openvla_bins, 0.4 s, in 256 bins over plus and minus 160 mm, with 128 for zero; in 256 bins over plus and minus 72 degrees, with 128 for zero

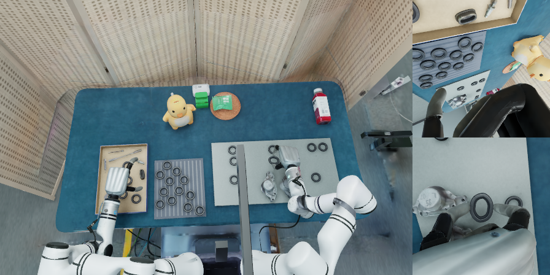R 300 100 1293, -26 31 91, 13 -93 36, 37, tips 23 97 117, 18 128 142, -2 80 88, -16 86 79, -35 85 78. L -283 147 1190, 59 -15 79, -16 -98 -7, 102, tips -9 63 143, -4 154 153, 10 74 84, 22 85 73, 39 88 65. Camera 1342, 0 -36 -93

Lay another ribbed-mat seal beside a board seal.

223 114 145 128 140 160 83 128 128 128 128 128 128 128 128 128 128 128 128 128 128 128 128 128 128 128 128 128 255 128 128 128 128 128 128 128 128 128 128 128 128 128 128 128
